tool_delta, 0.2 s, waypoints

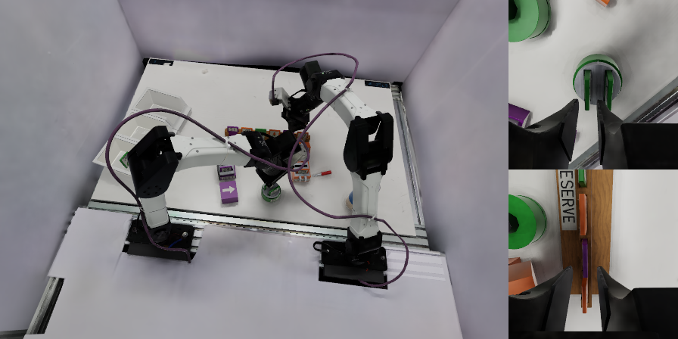R 148 795 599, -52 85 4, 8 0 100, 26. L 72 803 388, 32 92 22, 56 0 -83, 21. Camera 891, 2 88 47, 100 -2 0

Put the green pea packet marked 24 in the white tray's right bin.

R488498525500500500501 L493499522500500501501
